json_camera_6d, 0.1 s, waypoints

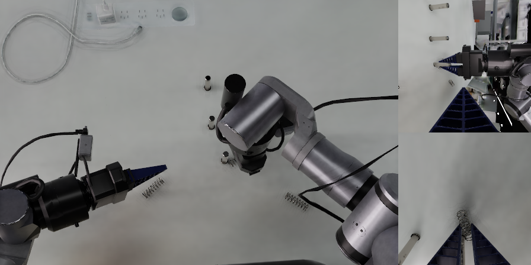R 86 55 1146, 2 28 96, 39 88 -27, 18. L -72 67 1017, 88 -35 33, 20 -34 -92, 0. Camera 1125, 0 -29 -96
{"right": {"position": [0.086, 0.055, 1.146], "rotation": [0.919, -0.383, 0.089, 0.393, 0.880, -0.267], "gripper": 0.018}, "left": {"position": [-0.072, 0.067, 1.017], "rotation": [-0.434, -0.872, 0.228, 0.205, -0.341, -0.917], "gripper": 0.000}}

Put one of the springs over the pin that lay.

{"right": {"position": [0.086, 0.046, 1.123], "rotation": [0.918, -0.387, 0.091, 0.397, 0.878, -0.268], "gripper": 0.014}, "left": {"position": [-0.072, 0.068, 1.016], "rotation": [-0.431, -0.874, 0.223, 0.209, -0.337, -0.918], "gripper": 0.000}}
